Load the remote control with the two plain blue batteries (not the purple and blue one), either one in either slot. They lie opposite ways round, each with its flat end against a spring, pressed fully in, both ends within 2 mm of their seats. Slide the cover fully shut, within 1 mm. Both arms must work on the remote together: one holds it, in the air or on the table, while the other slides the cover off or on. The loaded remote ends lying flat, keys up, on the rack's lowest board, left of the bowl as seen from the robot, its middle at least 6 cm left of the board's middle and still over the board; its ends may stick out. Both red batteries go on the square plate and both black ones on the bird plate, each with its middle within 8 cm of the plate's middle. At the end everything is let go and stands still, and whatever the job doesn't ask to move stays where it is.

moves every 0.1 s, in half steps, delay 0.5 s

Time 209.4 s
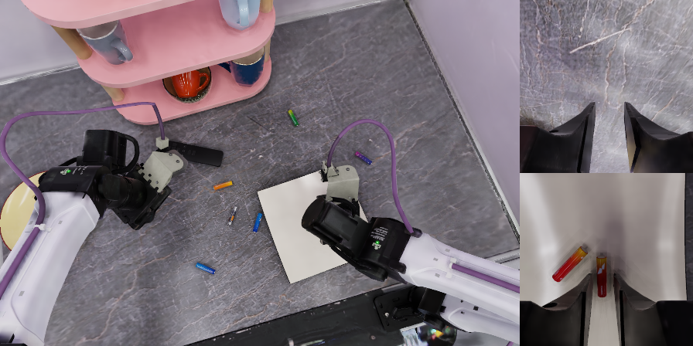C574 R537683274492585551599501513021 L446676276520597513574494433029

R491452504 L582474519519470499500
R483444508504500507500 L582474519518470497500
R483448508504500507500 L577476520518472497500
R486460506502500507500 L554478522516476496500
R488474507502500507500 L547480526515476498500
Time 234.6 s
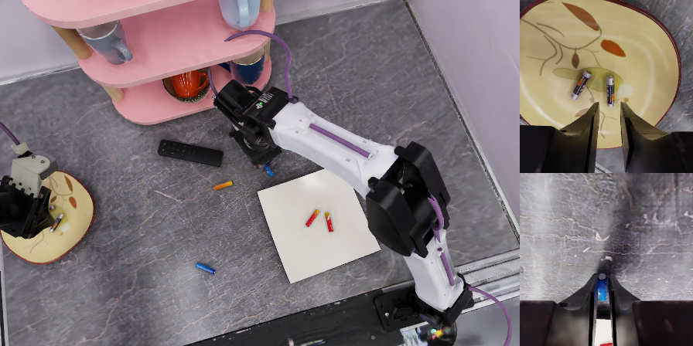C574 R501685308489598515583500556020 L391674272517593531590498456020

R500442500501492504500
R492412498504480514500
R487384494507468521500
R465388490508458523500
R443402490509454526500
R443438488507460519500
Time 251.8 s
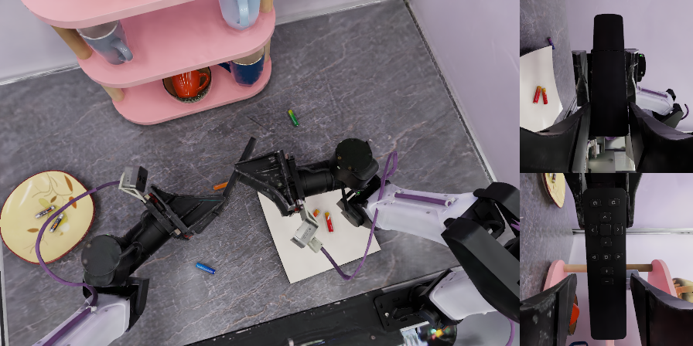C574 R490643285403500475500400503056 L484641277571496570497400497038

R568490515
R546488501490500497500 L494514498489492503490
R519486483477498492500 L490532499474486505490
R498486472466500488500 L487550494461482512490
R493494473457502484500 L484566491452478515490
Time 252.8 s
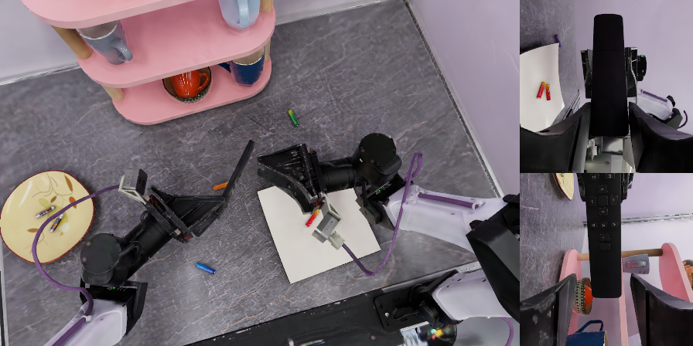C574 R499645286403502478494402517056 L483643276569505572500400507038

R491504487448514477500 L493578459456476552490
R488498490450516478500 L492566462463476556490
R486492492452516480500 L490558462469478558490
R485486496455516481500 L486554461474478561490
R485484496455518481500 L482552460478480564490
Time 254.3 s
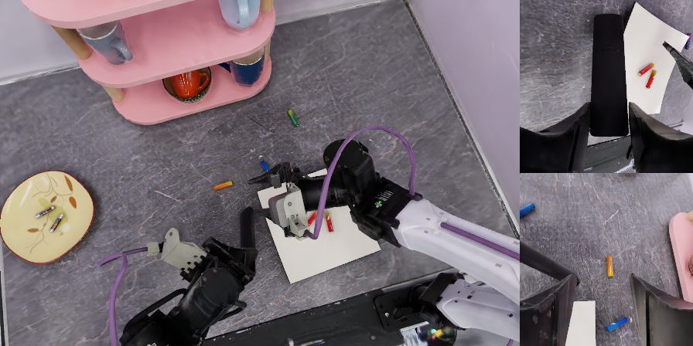C574 R496656277406532489477464590056 L495664252520572566564439547038

R485468500490508497500 L469516493505488533490
R483468501490508497500 L470516489507490535490
R481464501490508497500 L472516488509492536490
R480466503492508498500 L470514489507492533490
R482468503496506501500 L466512495505490526490
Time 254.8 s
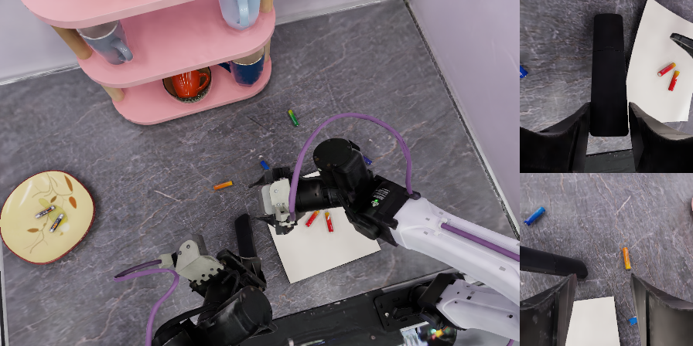C574 R496657276408539490482480596056 L495666250508572569573448545038

R484470506 L465508500504490522490
R485468508505500505500 L466506501503490518490
R483466508506498508500 L468506503502490515490
R483466508508498509500 L470506502502490515490
R483468508508498509500 L470506504502490515490
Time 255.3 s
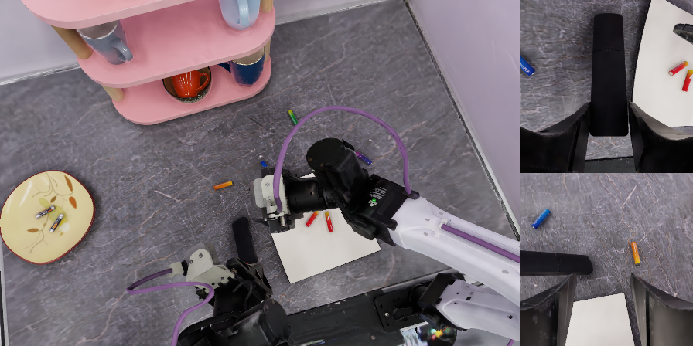C574 R495658275410544492486491599056 L496668247500569572579456542038

R488476505507498506500 L474504503502492513490
R493484502505498504500 L479502500502494509490
R495490503 L487500501501496504490
R498494501 L496500501
hold
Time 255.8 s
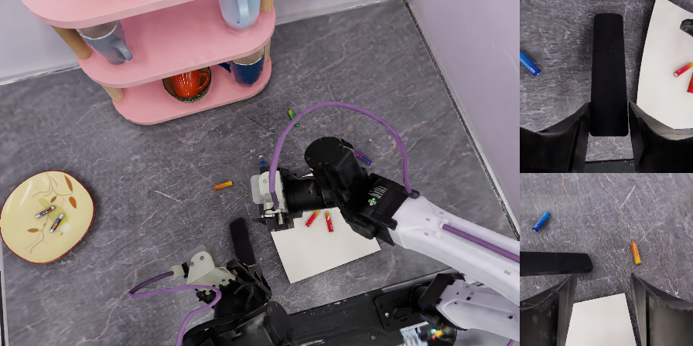C574 R494655275410543492487490599056 L494668247495569572580459544038

L504498501
L504498501
L504498501
L504498501
L504498501
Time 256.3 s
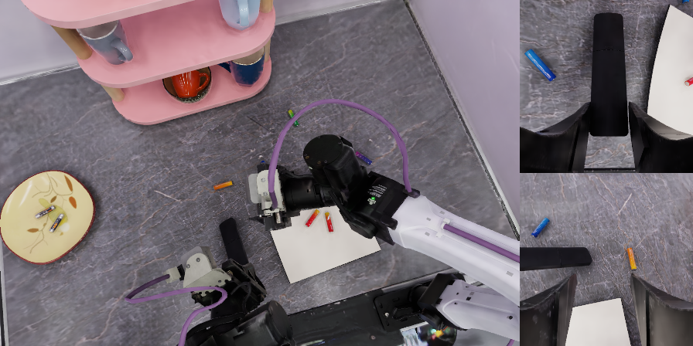C574 R493654276410542492487489599056 L491669247491569572580462546038

L504498501
L503498503
L503498503
R499504496488508492500 L507504491506504514490
R496508491475514485500 L512512480511508528490
R494514486465520478500 L512518474518512540490
R497524480454526470500 L504522472520512547490
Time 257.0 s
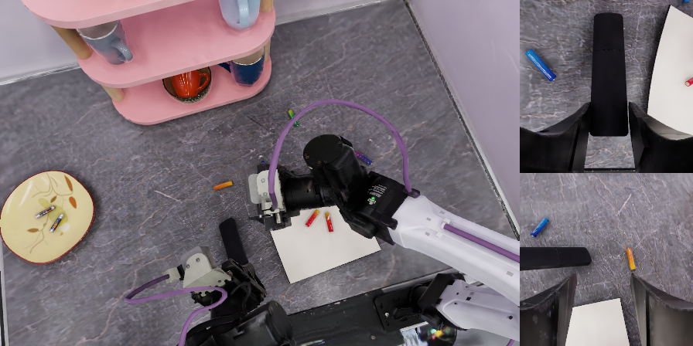C574 R493654276410542492486489598056 L491669247491568572580462546038

R504542480450530465500 L490522478526510549490
R508552477447534460500 L487520482528510549490
R510552478447536460500 L485522487530512548490
R508548477449538459500 L486520490532516547490
R508546477451538459500 L484524498528514539490
R508546477451540459500 L483528501526512532490
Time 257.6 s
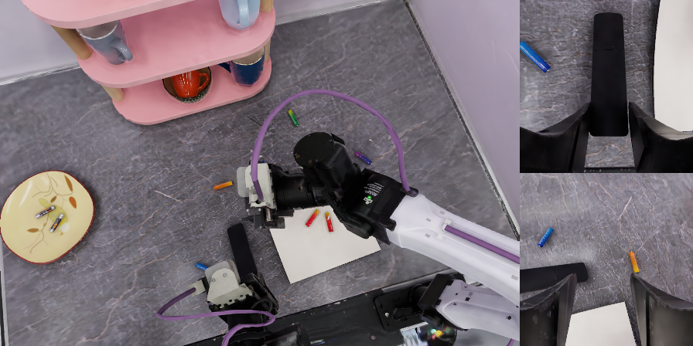C574 R490651274412547494493500600056 L496673242486560579590475535038

R510548478454542458500 L482526505519506522490
R512548479454542456500 L480524505513502514490
R512546479458544457500 L478514504507500510490
R513546477461544456500 L479510500504500507490
R515546475463546456500 L477508500502500507490
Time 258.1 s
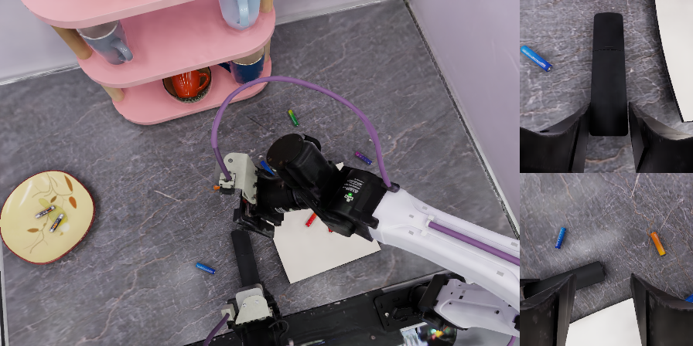C574 R488655271421561496513523596056 L498679239482544588597493523038

R515546477463546454500 L476508497502500509490
R517546478468548453500 L476508497502500509490
R516546480469550454500 L476508497501500511490
R519546478472550452500 L478508498502500509490
R519546478474552451500 L484506498500500506490
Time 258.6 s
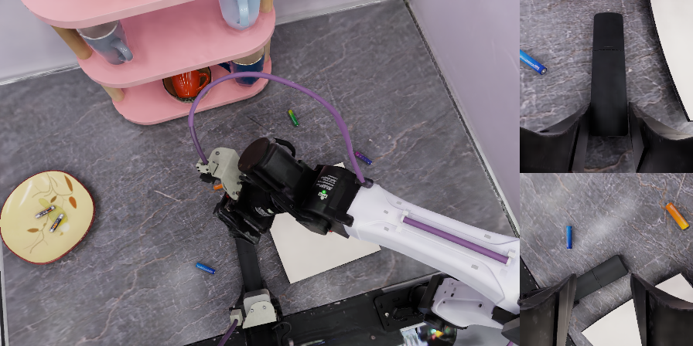C574 R486659268435576498540537584056 L498681240482539591597494522038

R521546479478552452500 L490504499
R523546479481552451500 L494502498
R525548478485554450500 L496502499
R524548482487554451500
R527548485491552452500
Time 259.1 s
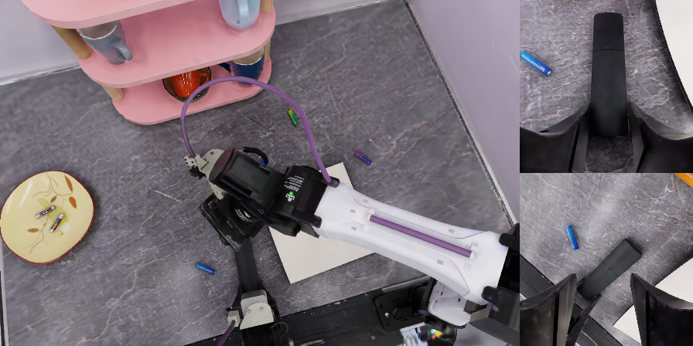C574 R485662265450587499563537568056 L496682240481537591598496522038

R532546490494550455500
R535542493497544458500
R534540497499542460500
R534540499501540461500
R534542499503538461500
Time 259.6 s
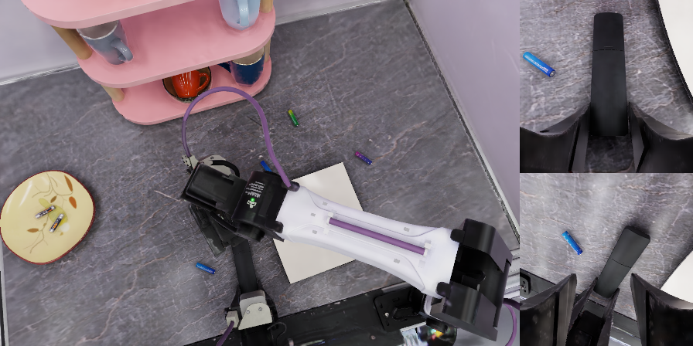C574 R483667262469595503584526547056 L496682240481537591598497522038

R535538500503530468500
R535530500501522473500
R535522500502514478500
R530518502501512482500
R529520502501510484500
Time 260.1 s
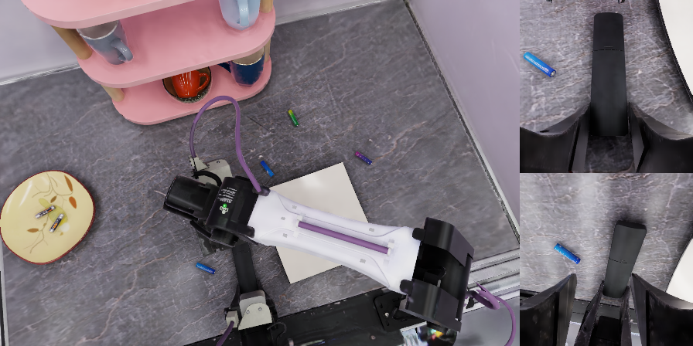C574 R483671261485599507595513528056 L496682240481536591598497522038

R527520501501508484500
R525520501500506485500
R519514499499504489500
R513508499500502494500
R506502500
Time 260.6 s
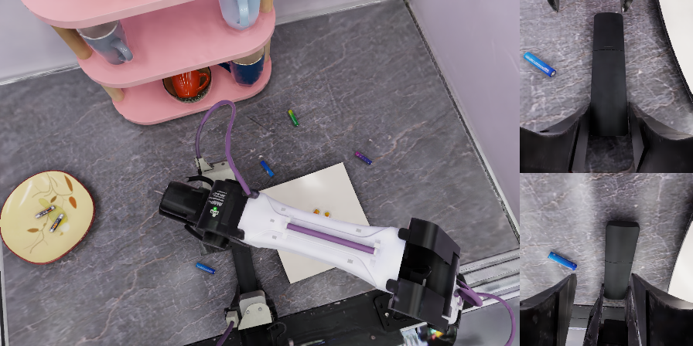C574 R485672261491599509597507522056 L495682240481536591598497522038

hold
hold
hold
R504516501
R507528504
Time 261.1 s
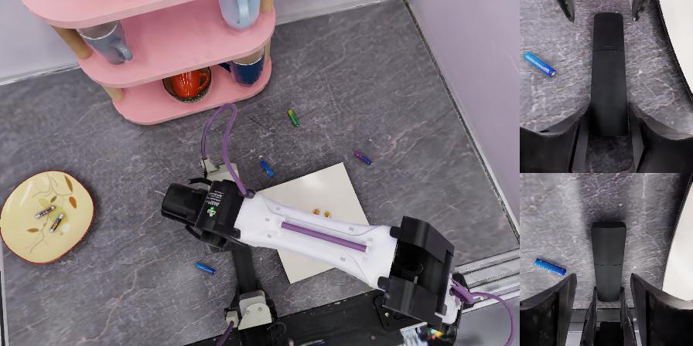C574 R487675261497599510598501519056 L495682240481536591598497522038

R511536505 L500502500
R509538505
R500528506
R498524508 L500504500
R498522508
R500526508 L500504500498498499490
R502528507 L499504502
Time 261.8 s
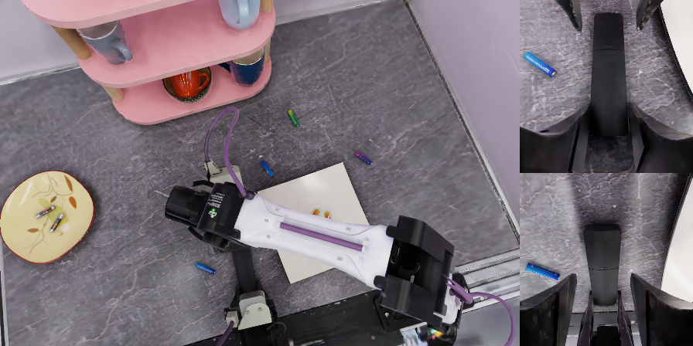C574 R489679261499600509598499519056 L495682240481536591598497521038

R500526508 L499504502
R500522506 L499504502
R500518506 L499504502
R502514507 L500504500
R504514507 L500504500
